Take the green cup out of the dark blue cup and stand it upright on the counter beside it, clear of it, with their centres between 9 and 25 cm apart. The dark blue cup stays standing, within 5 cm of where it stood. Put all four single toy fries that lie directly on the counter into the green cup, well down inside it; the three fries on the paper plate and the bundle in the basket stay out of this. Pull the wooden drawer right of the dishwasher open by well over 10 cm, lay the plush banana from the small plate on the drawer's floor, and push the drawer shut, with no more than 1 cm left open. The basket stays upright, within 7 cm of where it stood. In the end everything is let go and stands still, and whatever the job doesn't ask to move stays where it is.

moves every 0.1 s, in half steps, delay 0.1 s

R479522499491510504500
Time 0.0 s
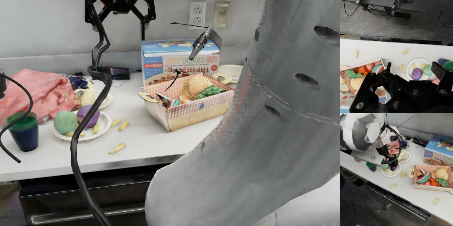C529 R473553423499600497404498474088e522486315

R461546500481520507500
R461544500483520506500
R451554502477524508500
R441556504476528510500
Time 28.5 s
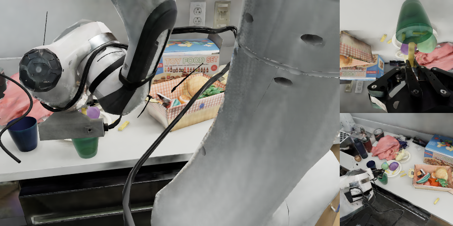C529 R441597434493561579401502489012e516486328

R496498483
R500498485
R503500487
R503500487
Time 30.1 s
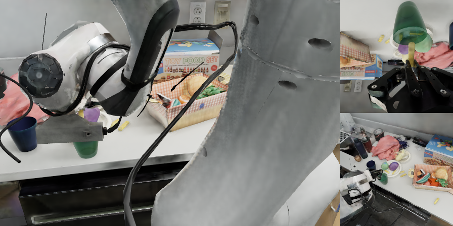C529 R441597432490559580401500488012e517486326

hold
hold
R498530500
R498558500
R500586502
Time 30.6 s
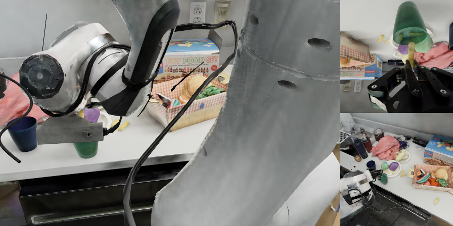C529 R441597432489559580401499487012e516486327

R501602504
R500582508
R497556511
R491526515504502499514
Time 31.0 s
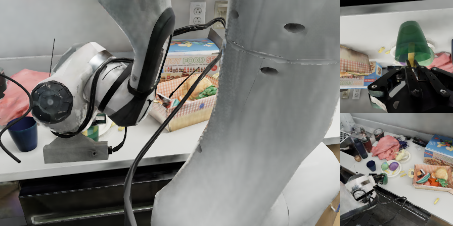C529 R442610430489561579401499487012e513487333

R490506517506502499509
R490498517506502499508
R491496515
R493498514
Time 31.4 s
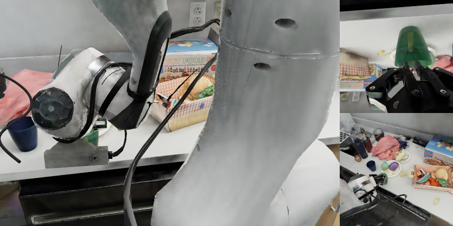C529 R441612430489561578401499487020e511488336

R493498514
R494500510
R493502506
R497502503
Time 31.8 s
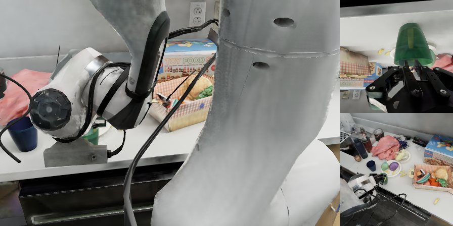C529 R441612432490560580401500487020e511488336

hold
R497476495493510506500
R493452489486520510500
R508444500476524510500
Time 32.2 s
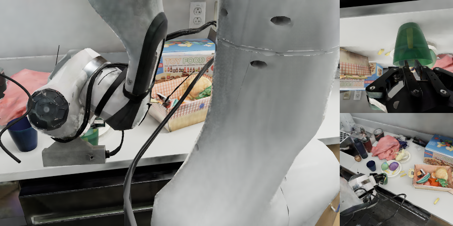C529 R441612432492561579400499491020e510488337

R523440511469524510500
R544446526464522511500
R559454539462522512500
R565468552462522514500
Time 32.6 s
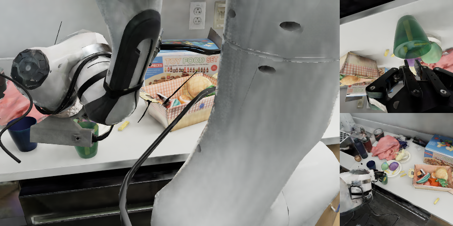C529 R443606435502572570400495508020e513488334

R562480559462520514500
R554496567464520511500
R547510573465520509500
R531514565473514507500
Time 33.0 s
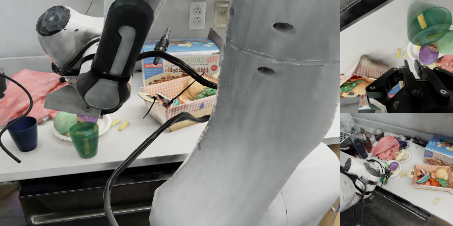C529 R453604443507584554403493524020e515488335

R528528569476512504500
R526536572476514502500
R529536573475514500500
R520524563484510500500
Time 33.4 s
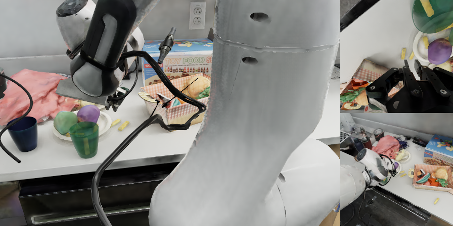C529 R458608451509591541406494533020e513490343

R517520558485508500505
R516516549488506501505
R517512545488506501500
R517506543490506500500
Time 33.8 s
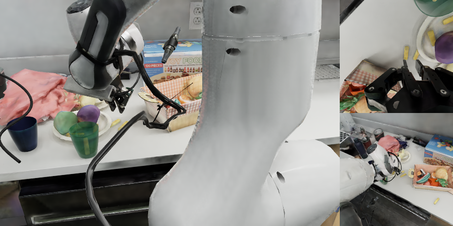C529 R460613458511594533408497538025e510493351

R516502539492506500500
R513500534492504500500
R512500530492504502500
R511498528494502501500
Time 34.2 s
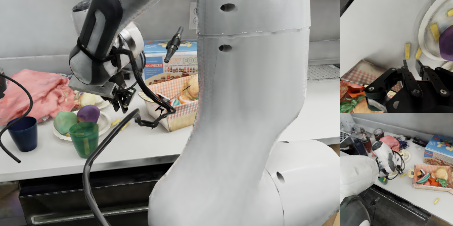C529 R462616462512595528409499542025e509495355

R511498528494502501500
R513496526494502501500
R509494520
R508490516
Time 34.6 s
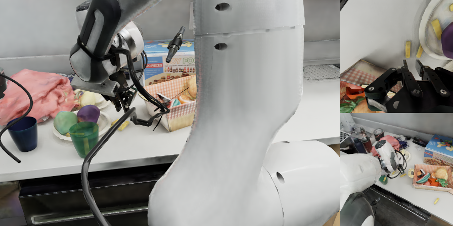C529 R463617464513596526410500543025e508497358

R505488513
R506486509
R506486509
R506486509
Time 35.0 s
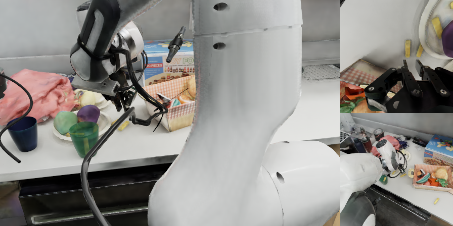C529 R463618465513596525410501544025e508497359

R506486507
R505490505
R502494500
R501496496
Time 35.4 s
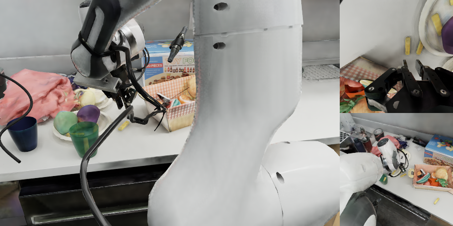C529 R464616466512596525410500543025e508497359

R499498496
R501498496
R501496498
R501496498
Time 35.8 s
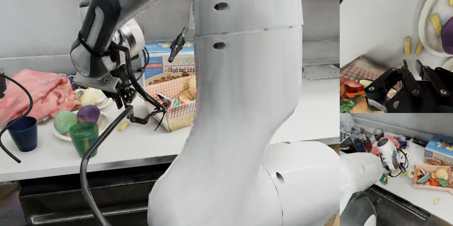C529 R464616466512596525410500543025e508497359

R501498498
R501498498
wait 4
R501520498
R501540498
R502556500
R500564506
R496564516
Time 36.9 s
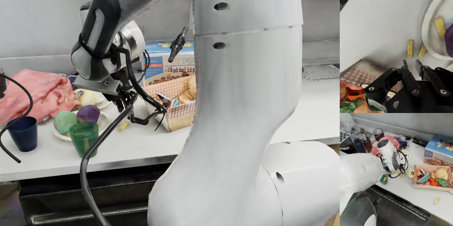C529 R465619464513597523410502543025e508497360

R497558519
R495548520
R495536520507502502500
R493530520507502502500
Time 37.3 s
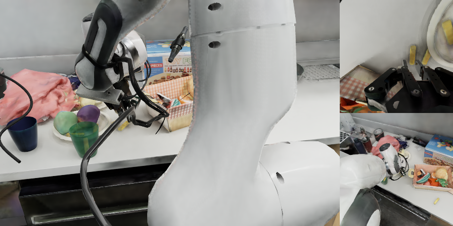C529 R465626464513597522410502543025e507499363

R493528520507502502500
R495530520506500500500
R494532518506500500500
R494530518506500500500
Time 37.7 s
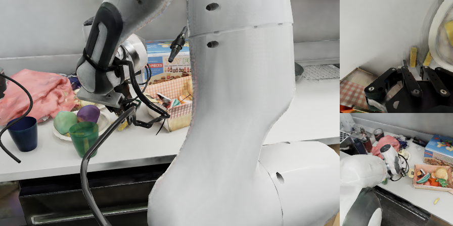C529 R465628464512597521410502543025e507500364

R492526518507500502500
R494524518507500502500
R494522518506502500500
R496522516506502500500
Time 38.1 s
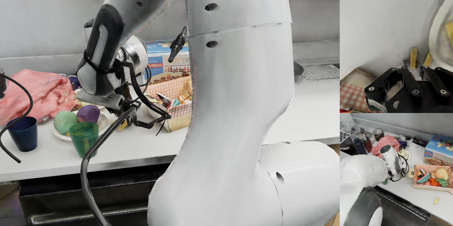C529 R465629464512597522410502543025e507501364

R496522516506502500500
R496522516506500500500
R495520514
R492510510
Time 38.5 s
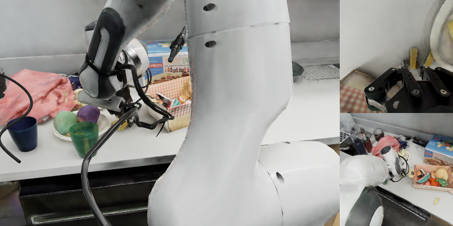C529 R465631465512597523410501543025e506501365

R500500500500500500500
hold
hold
hold
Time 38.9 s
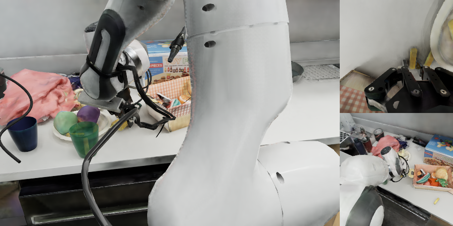C529 R465631465512596524410501543025e506502365

R495500505
R490500511500500500500
R490500511
R490502509
R491504506
R493506504
R493506504500500500475
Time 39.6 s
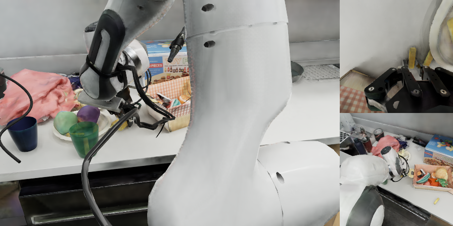C529 R465631466512596524410500543025e506502366

R493506504500500500475
R495508503500500500477
R497508503500502500488
R497508503500502500488
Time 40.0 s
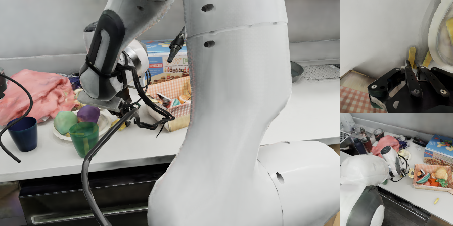C529 R464631466512596524410500543012e506502366

R497508503500502500488
R496508501
R496508501
R496508501
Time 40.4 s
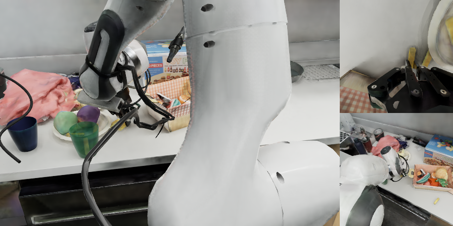C529 R464631466512596524410500544012e505502366

R496508501
R498496500
R500486498500500502490
R500462498511498495490
R500438500520498489490
R500440498520498489490
R500444494513500495490
R508454490508500498490
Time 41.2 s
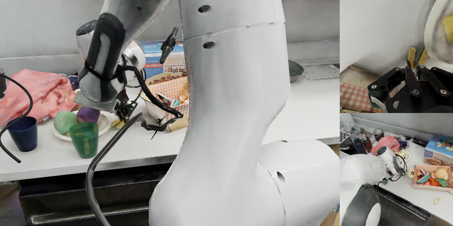C529 R463629467515594531410501543012e504502365

R516462488
R517466487
R515466486
R511468487
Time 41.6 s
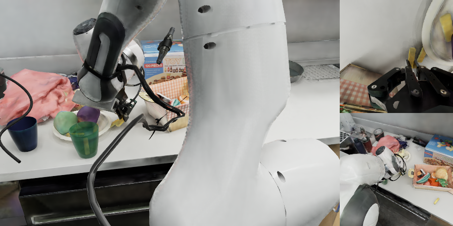C529 R463627467516593532410501543012e504500363

R507472488
R506482492
R503494495
hold
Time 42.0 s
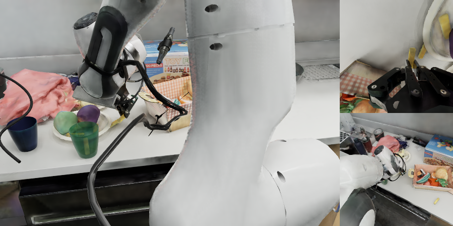C529 R464622466516593534410499543012e506498360

R500506502
R499506504
R500506506
R498506507
R498504507
R498504507
R496504507
R496504507
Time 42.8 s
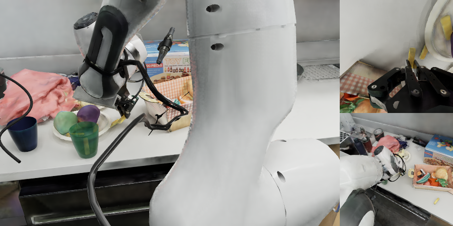C529 R464623465516593533410500543012e506498360

R496502507
R497500505
hold
hold
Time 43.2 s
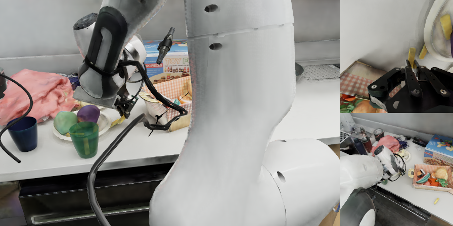C529 R464623466516593533410500543012e506499360

hold
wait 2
R485474489510490498490
R470448479520480497490
R455422468530474497490
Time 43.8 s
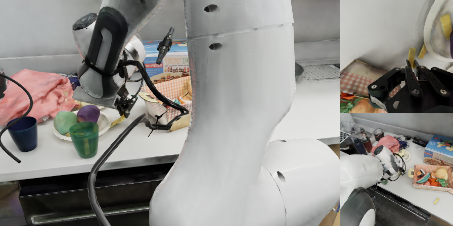C529 R463623467517592535409501541012e506498360

R448406455535470501490
R452404440536468503490
R457410428536466503490
R462428413533466502490
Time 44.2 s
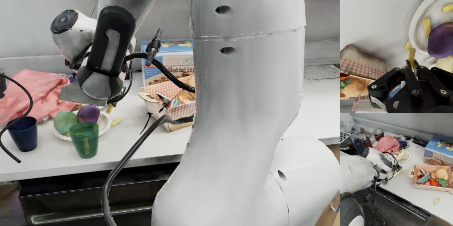C529 R454610464513583554403499525012e506494352

R463442402530466503490
R474462412520474505490
R476478405517476504490
R478488403517476504490
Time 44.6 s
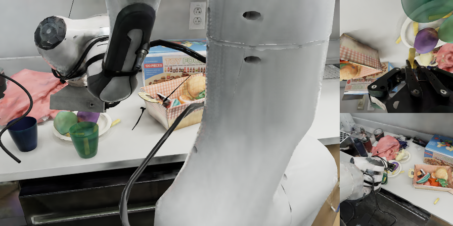C529 R448601456506573569400499510012e510490343

R475494399515476502490
R485498415509484504490
R491498424509486502490
R498496433509488502490
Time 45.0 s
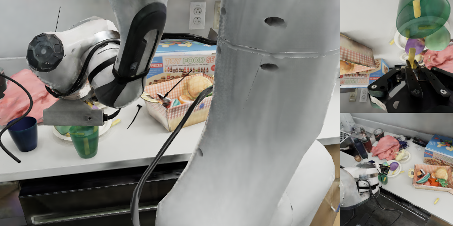C529 R443600446498566575400499498012e513488337

R499498436508490500490
R501500440506492500490
R502500444506492500490
R504502450504494501490
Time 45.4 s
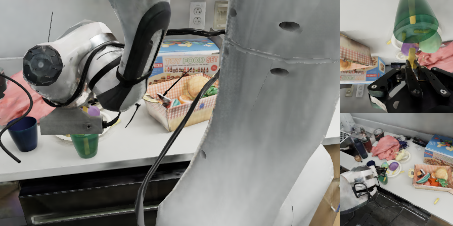C529 R441600440494562578400500493012e514487334

R505502453504494501490
R505504455502494501490
R505504455502494501490
R506504459
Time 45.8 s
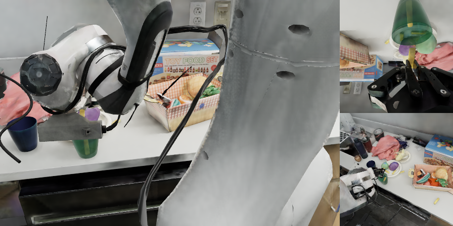C529 R440599437492560580401501489012e515487332

R508504465
R509504469
R512504472
R512504474
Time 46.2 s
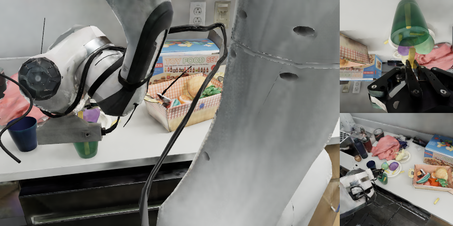C529 R439599435491559580401501488012e515487331

R512506474
R511504477
R506502482
R504500491
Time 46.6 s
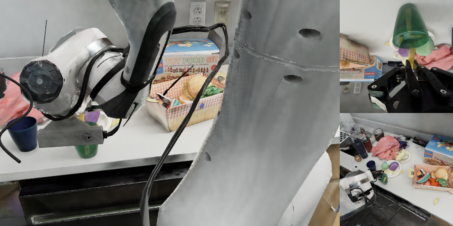C529 R440600433491560580401501488012e516487330

hold
hold
R497502503
R497504503
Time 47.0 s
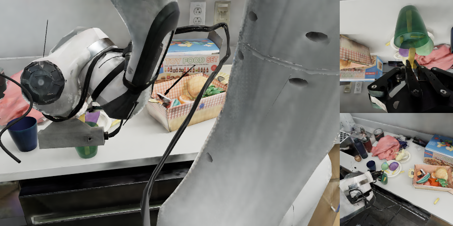C529 R441600432491559580401500488012e517486329

R497504503
R497504503
R497504503
R497504503
R497504503
R497504503
R497524503
R497546503
R497566503
R497580505
R496564507
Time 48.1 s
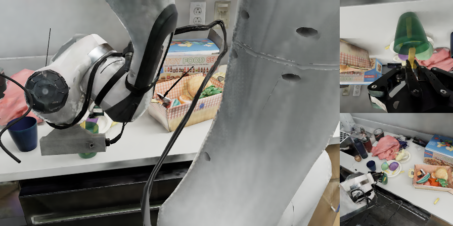C529 R441605431489560579401500487012e515487332

R495542512
R493518512506502499514
R493502512506502500509
R494496510506502500509
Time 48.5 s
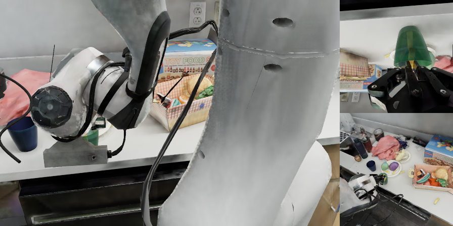C529 R441613431489562578401499487016e511488336

R496494509506502500500
R498494507506502499500
R498494507506502499500
R499496504
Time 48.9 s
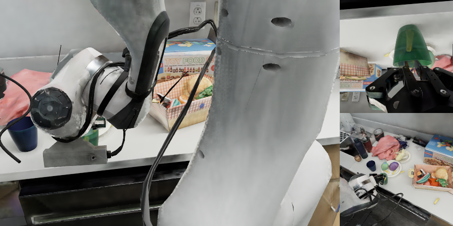C529 R441612432489561579401499487020e510488337

hold
hold
hold
hold
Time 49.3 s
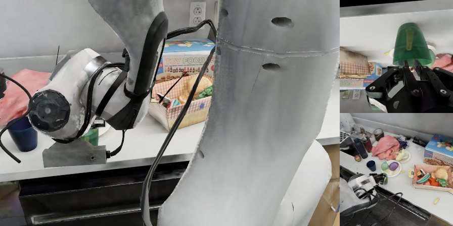C529 R441612432490559580401500488020e510488337

R500476494491510504500
R501452489484520508500
R509442502474526511500
R516438515469526510500
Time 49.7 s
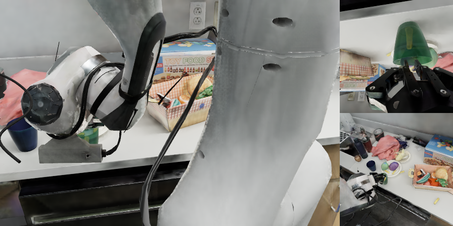C529 R441610432495562578400497496020e511488336

R533452541466526511500
R547470563463526509500
R538484554473518507500
R534494562473518507500
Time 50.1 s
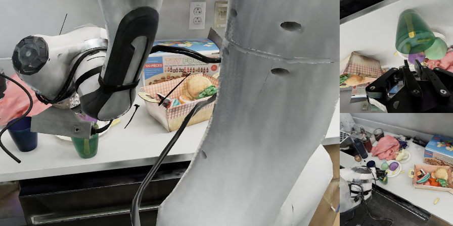C529 R445604438505573568401494513020e513488335

R531504566469520508500
R519506553475514506500
R520508565475516506500
R524512570473520507500
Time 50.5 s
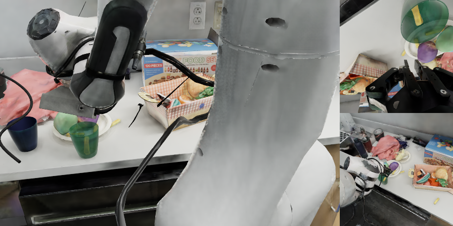C529 R451604445510582557404494526020e513488338

R526520578467522508500
R528524586463524509500
R522532587462524512500
R517540586462522514500
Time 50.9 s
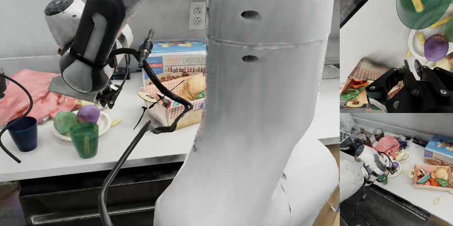C529 R455608455512592538409495541020e509492347

R509544578464520513505
R503544569466516513505
R498538558472514511500
R495522545482508509500
